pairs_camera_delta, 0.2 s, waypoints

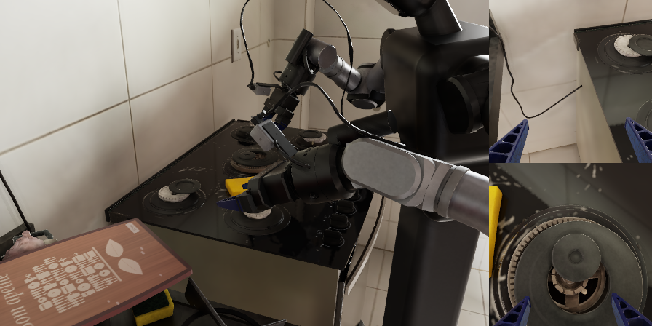R 51 -75 1276, -55 82 15, -34 -38 86, 65. L -19 56 801, -77 16 62, 55 -33 77, 81. Camera 521, -1 -92 -40

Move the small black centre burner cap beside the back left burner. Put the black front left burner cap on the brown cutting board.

R: position x=-1 y=-1 z=+0 rotation rx=+0.0 ry=+0.0 rz=+0.1 grip=-1 | L: position x=+7 y=-15 z=+63 rotation rx=-1.3 ry=+3.8 rz=-1.1 grip=+1
